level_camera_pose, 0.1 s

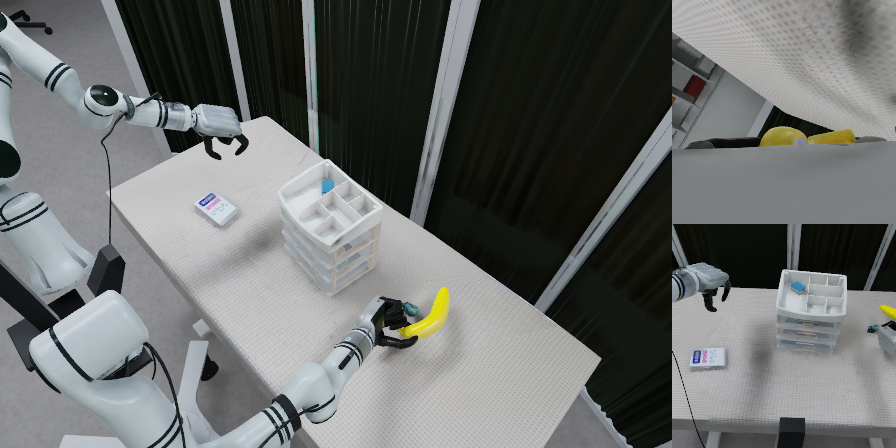R 175 876 427, 87 45 -19, -4 46 89, 30, tips -16 94 116, -34 120 141, -33 83 87, -45 85 69, -60 79 59. L -269 720 833, 1 100 -1, 93 0 37, 36, tips -11 93 120, 6 124 147, 14 81 85, 30 85 76, 47 83 69. Camera 967, 0 76 64, 100 0 0
R544719357587545481496546589030t500500500i500500500m500500500r500500500l500500500 L433680458501600499593500537036t500500500i500500500m500500500r500500500l500500500

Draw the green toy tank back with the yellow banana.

R542727351576562480511518598000 L433680458501600500593500538041
